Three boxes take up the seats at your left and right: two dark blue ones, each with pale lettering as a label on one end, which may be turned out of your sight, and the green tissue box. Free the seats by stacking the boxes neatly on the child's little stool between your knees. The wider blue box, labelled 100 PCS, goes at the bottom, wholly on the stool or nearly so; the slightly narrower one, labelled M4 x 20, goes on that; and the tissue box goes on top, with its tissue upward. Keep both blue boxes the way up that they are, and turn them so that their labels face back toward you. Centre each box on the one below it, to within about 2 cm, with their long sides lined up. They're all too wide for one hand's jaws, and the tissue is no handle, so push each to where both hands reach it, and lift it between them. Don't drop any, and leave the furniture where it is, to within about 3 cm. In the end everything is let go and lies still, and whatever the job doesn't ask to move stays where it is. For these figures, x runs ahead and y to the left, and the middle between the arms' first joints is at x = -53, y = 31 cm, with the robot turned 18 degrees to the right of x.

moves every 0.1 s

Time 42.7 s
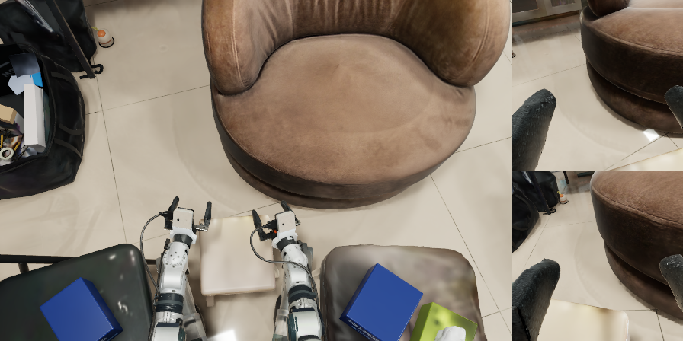C566 R513777343461525589592518535074e533741263 L462767343515525596599503484075e456746254

R503496500501498497500 L504495499502501496500
R507492500502497493500 L507491498504502492500
R514482498504494486500 L514480497507504485500
R518474495505493481500 L518473496508506479500
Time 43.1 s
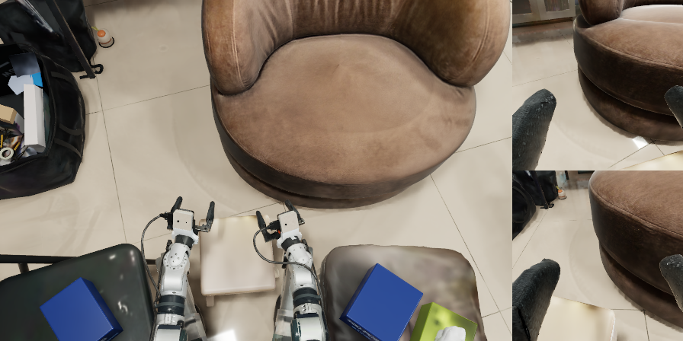C566 R516776342461526588592511538074e535743260 L465765343518521596598496482075e457746253

R525465490504493478495 L525468496506508475494
R527458487504494477495 L528465498504509473494
R537458477502495477490 L534466499499512475487
R547457471502496478492 L539466500495515478490
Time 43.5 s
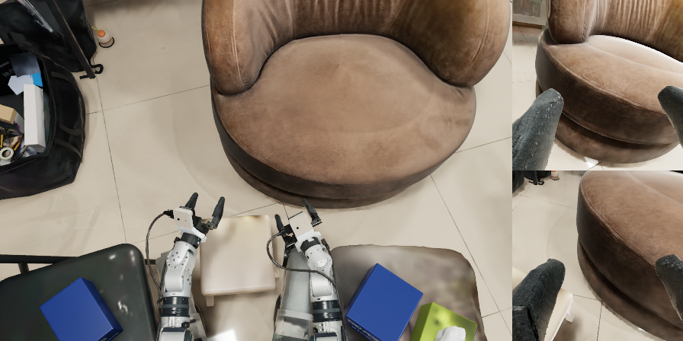C566 R530763336463535586587481545065e547745250 L476752342535508593589466470063e460746253

R556464464500495480489 L543468500492516487487
R563469462500496483493 L545472498491517494492
R564475458498496485491 L546479494491516502489
R564476457498496486494 L548483490491516507492
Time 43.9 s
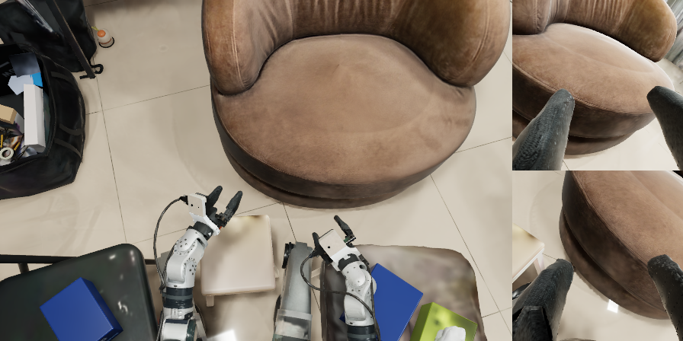C566 R551755321467547582577463552054e562740238 L490743342551514585580458458048e462743259

R565476454497497484490 L547486486493516513489
R564476453496498483493 L548489484495516516492
R562476452495500482491 L547494481498516519489
R560476452495502481494 L544497480500514521493
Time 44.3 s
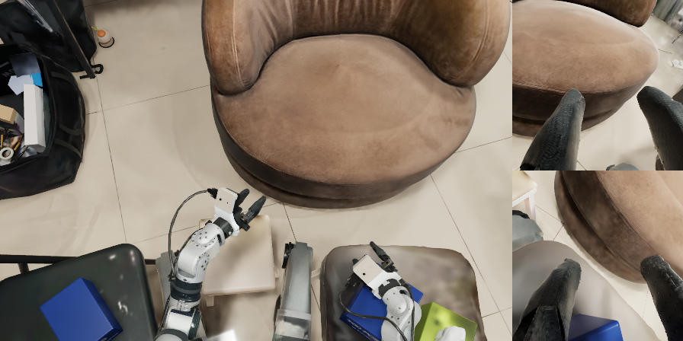C566 R572751304475560576566454559042e571730225 L506739337562529573578471445034e464739265

R558478451494503479493 L542501477503515524490
R556480449493504478500 L542503476505515524493
R555486446491506476500 L540507475507516525489
R554490445490508475500 L538510474508516525492
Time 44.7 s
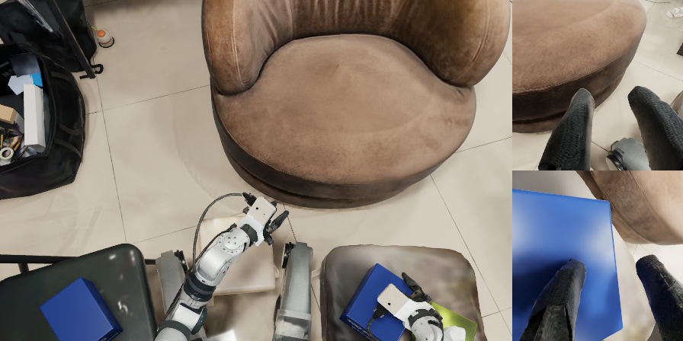C566 R589748285493573568556447563037e572722213 L521739328565543563570496429021e467735269

R542494456492507480500 L529510479508513521493
R530496468494506484500 L520510484506510515500
R519495482497504491500 L510506493503505508500
R513494490498503494500 L504501498501502503500
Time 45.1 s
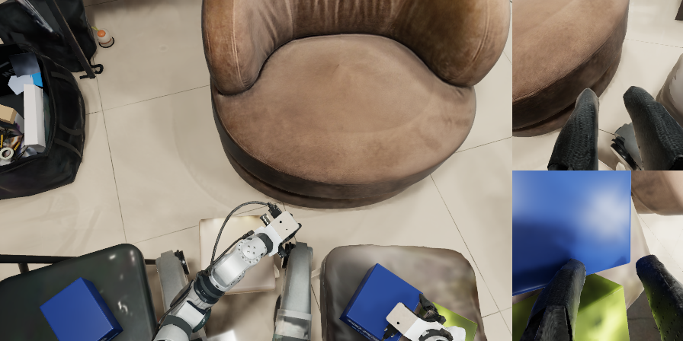C566 R596749275506577563551443565037e569720207 L528742323565550557561512421017e469733270

R510493496500502496500 L500499502
R510494495499503497500 L499498502
R509494495500503497500 L499498502
R509494495500503498500 L499498502
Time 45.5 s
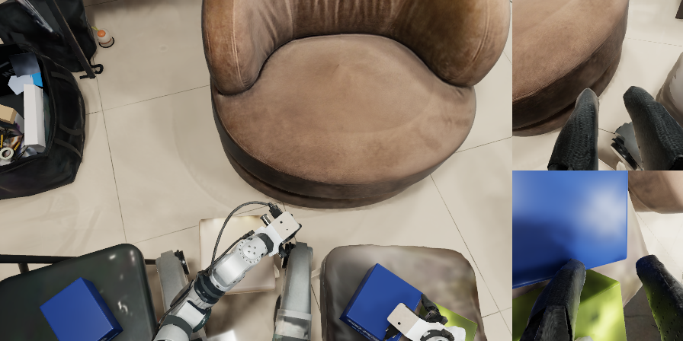C566 R597748275507577563550443565037e569720207 L528743323565550557561512421017e469733271

R507496497 L499498502
R504498498 L500498502
R502499499
hold
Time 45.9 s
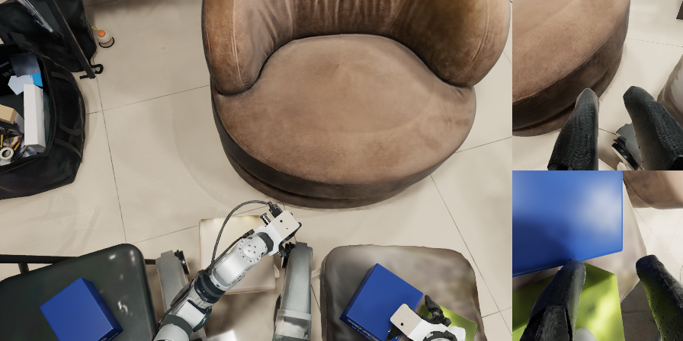C566 R599747274509577563551442564037e569719206 L528742323565550558561512422017e469733271

hold
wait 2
R503502494498500497500 L505504493503504507500
R505503488497501495500 L510507486506508514500
R505508482495501494500 L516514476510514521500
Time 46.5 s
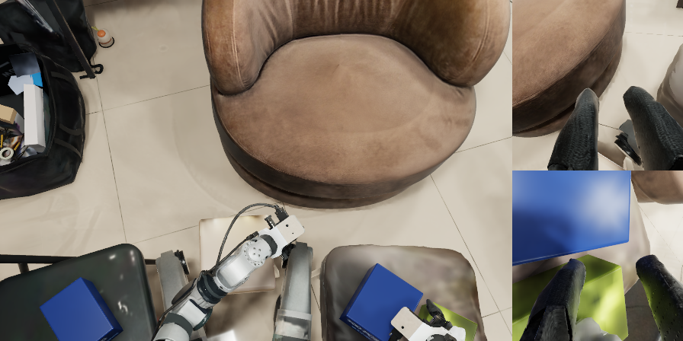C566 R600748271512579560550443565037e569719205 L530743320563553556554521419017e470732272

R504511481494501493500 L518519473513517525500
R499520485494500496500 L517521475513518522500
R493527490495499499500 L513522480512517519500
R491533493495500502500 L511521484509516513493
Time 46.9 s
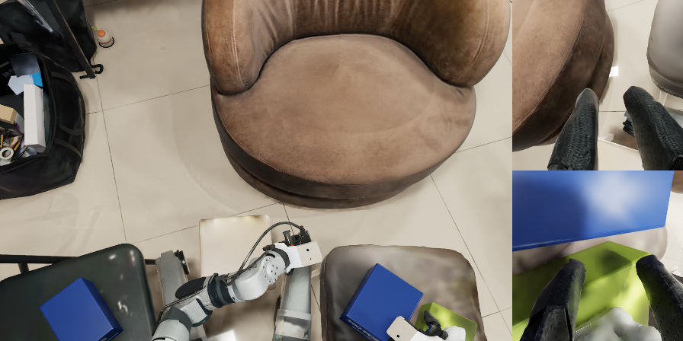C566 R600755266515582555549445568037e566720202 L536749312560561551528544415015e471729273

R492533494496500503500 L509519488508515510493
R489524501498499505500 L507517492506514507495
R484516506500497507500 L506516494504513505500
R474508516504494510500 L505513496502511503500
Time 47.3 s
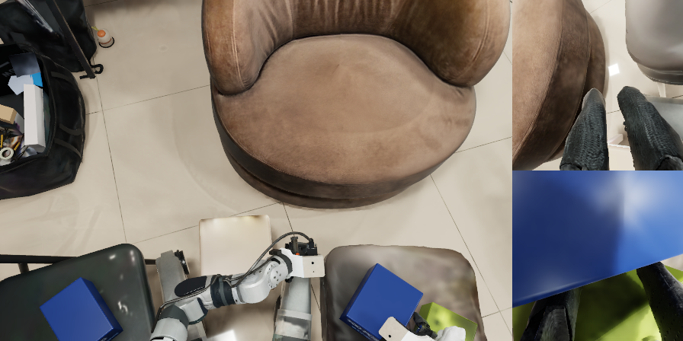C566 R597762266512584553550449570037e565722203 L538755309563563545511551414008e470728274

R466505521506492512500 L504511497501509501500
R464502522506492513500 L502507499500506500500
R466501520506492512500 L501505500500505500500
R470501518505493511500 L501505500499504500500
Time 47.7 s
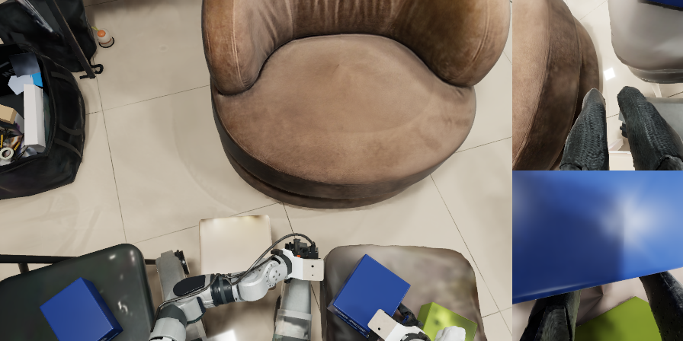C566 R587763273496581559552451570037e565725205 L540758307566564538501551414008e469728275

R472501517504493511500 L501505500498505499500
R487501505500497508500 L502506499496506498500
R503501494495501506500 L502507498495507497500
R513501489493508514469 L508510491484509494491
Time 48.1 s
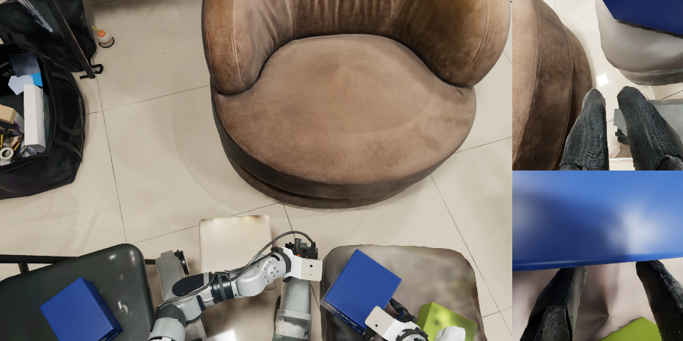C566 R584764274488581557554457572031e566726207 L541761306570565529494546412004e469728275

R515500489493514523469 L514511484474511490491
R504500496496513525476 L518508482474507490500
R493499504499509521493 L521502482479503491500
R491499505501504513500 L513499489488501495500
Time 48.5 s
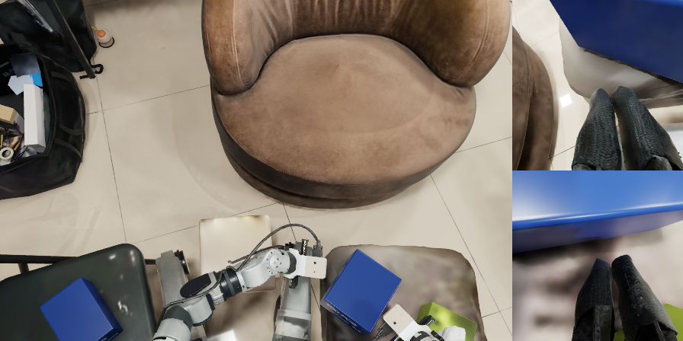C566 R586763273476580555572476565000e568725210 L548763300578563506489523403000e473728274

R493500503501501506500 L504500498494499498500
R496500502
R496500502
R496500502
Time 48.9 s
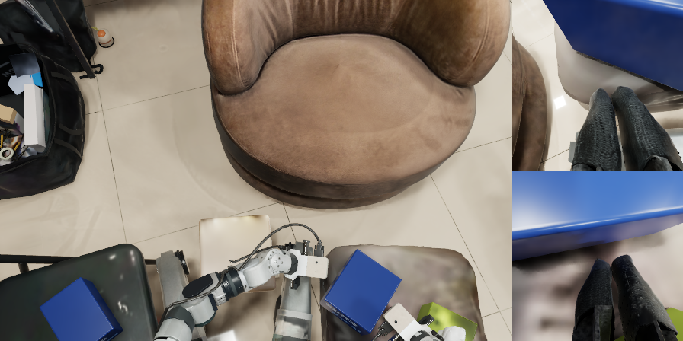C566 R586763273475579556573478564000e568726210 L548764299578562505489521403000e474728273

R496500502
R497500502
R498500501
hold
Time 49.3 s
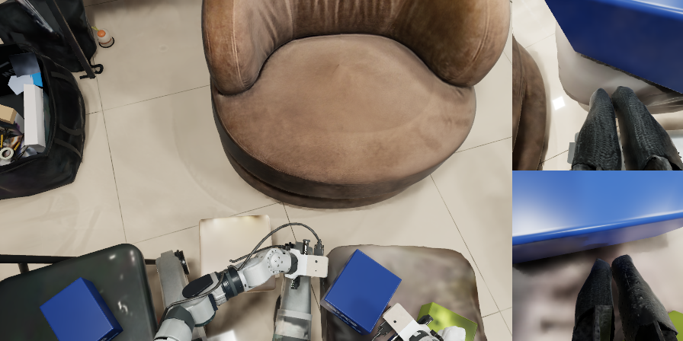C566 R585764273474579556573479565000e568726210 L548763299579562505490520403000e474728273

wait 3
R499499501501501503500 L508499494505504499500
R499499502502502506500 L517498487511508498500
R495499504503502509500 L520500485510507499500
R491499506502501509500 L520500485505505499500
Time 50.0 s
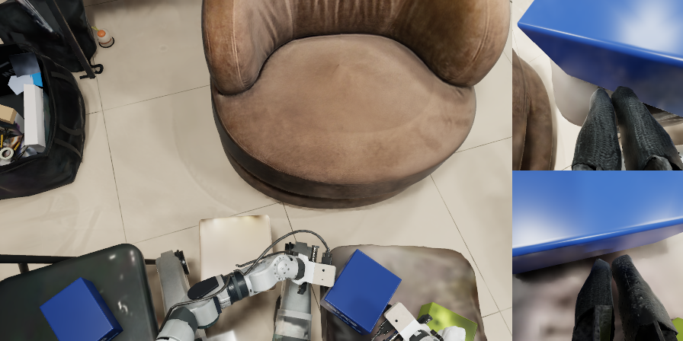C566 R584763274469575559575482563000e568727211 L554762295581559504484528405000e477728272

R490499506502499506500 L514500487501503499500
R490500504501498504500 L511500487500503499500
R491498504502496503500 L511496484500505498500
R489496505503495503500 L512493481499507496500
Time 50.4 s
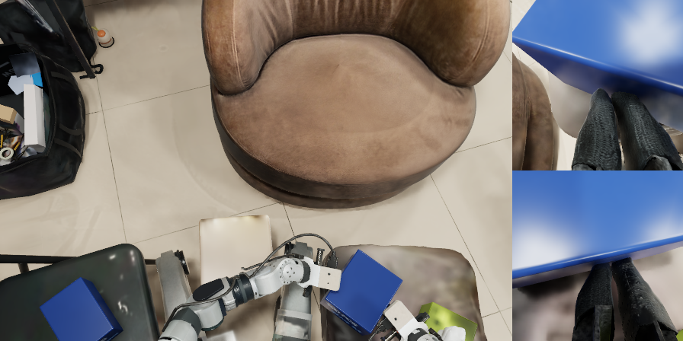C566 R582763275467573560576484563000e568727211 L556762295581559505484529406000e479728272

R490488505503494503500e505492499 L513484479498508494500
R490480505504493503500e507488499 L514475478497510493500
R491475505504493502500 L513470480496510492500
R492474505505494503500 L512468481496509492500
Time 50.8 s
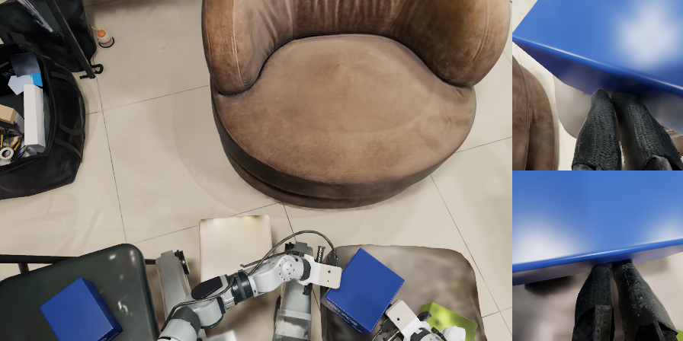C566 R582760275464572559575485564000e570724211 L556759295582558503483529406000e478727272

R493480505504495502500 L512475479497509493500
R494487505503496501500 L512483479498508494500
R493492504503496501500 L512488479498508495500
R493493504503496500500 L512489479498508495500
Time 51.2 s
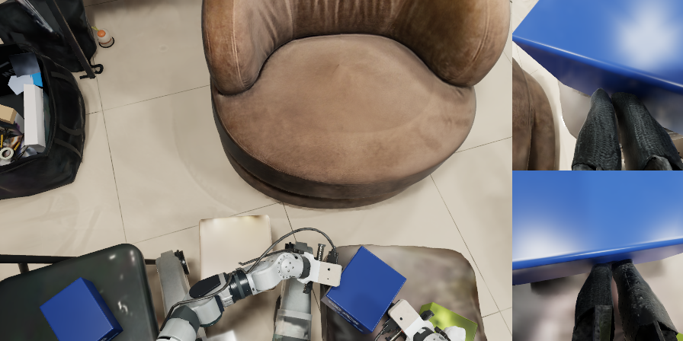C566 R582756276463571559574485565000e570723211 L556755295583556502483528405000e478726273

R493494504503496501500 L512489479498508495500
R494494504503496501500 L512489479498508495500
R494494504503496501500 L512489479498508495500
R494494504503496501500 L512489479498507495500
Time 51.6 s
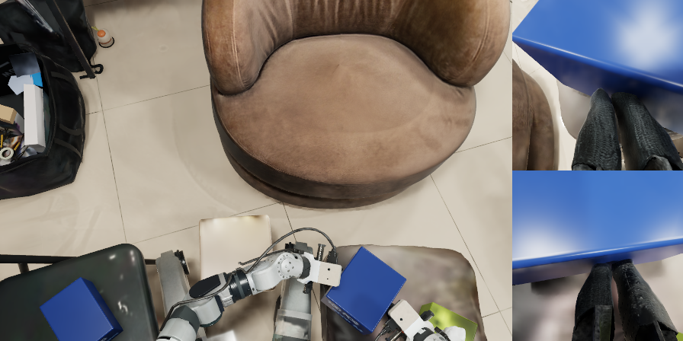C566 R582756275462571559574485565000e570723211 L556755295583556501483527405000e478726273

R494494505503496500500 L512489480499507495500
R494494505503496500500 L512489480499507495500
R494494505503496500500 L512490480498507495500
R494494505503496500500 L512490479498508495500
R486488512504493502500 L501485485498507495500
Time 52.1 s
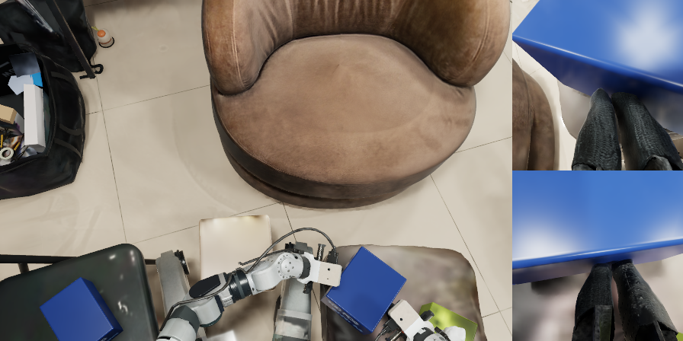C566 R581756276462571559574485566000e571723211 L556755295583556501483528405000e476726273

R479483518505490504500 L491479491497507494500
R464484529506486507500 L475481501497504495500
R452491535506483509500 L464488506497501496500
R443498539505482509500e508505530 L456494507498499496500
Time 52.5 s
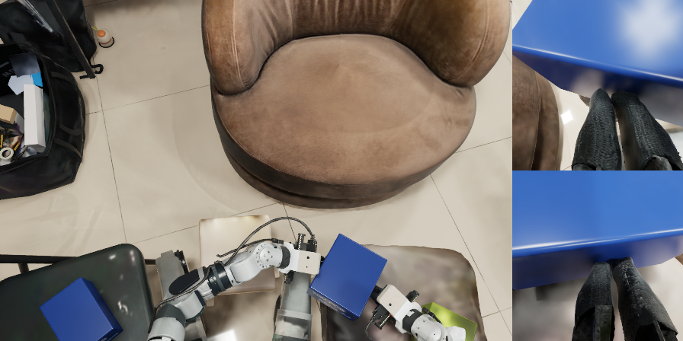C566 R571752286449564557565485574000e572725218 L542753301583555504487526404000e466727275

R440504538504482509500e505508533 L455496507498498496500
R437510534502483509500 L453499508499497497500
R437512532502484509500 L456501507500496497500
R438519528500485507500 L457506506501495497500
